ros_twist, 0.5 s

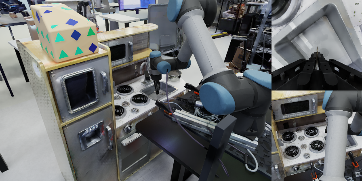R 611 -134 5, -6 -9 -99, 83 -56 1, 3. Camera -151 709 703, 65 -55 -52, -64 -77 0

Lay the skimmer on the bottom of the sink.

twist: {linear: {x: 0.001, y: 0.002, z: -0.030}, angular: {x: -0.03, y: 0.00, z: 0.02}}
gripper: {position: 0.000}
